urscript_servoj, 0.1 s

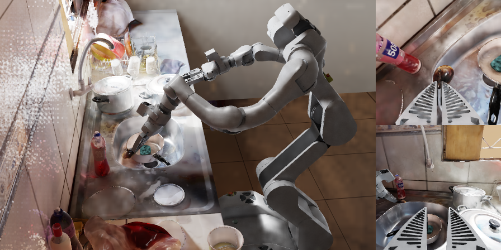R joints -109 -6 30 -158 25 -30 14, 407 -293 216, 94 14 -31, 15 -99 0, 47. L joints -2 17 54 -86 -81 78 55, 642 35 72, 54 -1 -84, -53 -78 -33, 7. Camera 564 1572 1241, -8 -82 -56, -100 10 0
servoj([-1.9048, -0.1119, 0.5294, -2.7662, 0.4406, -0.5198, 0.2503]) # right
rq_move(155) # right
servoj([-0.0312, 0.2991, 0.9407, -1.4928, -1.4140, 1.3633, 0.9570]) # left
rq_move(239) # left

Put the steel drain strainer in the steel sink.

rq_move(157) # right
servoj([-0.0914, 0.2202, 1.1138, -1.3424, -1.3043, 1.2292, 0.7577]) # left
rq_move(255) # left
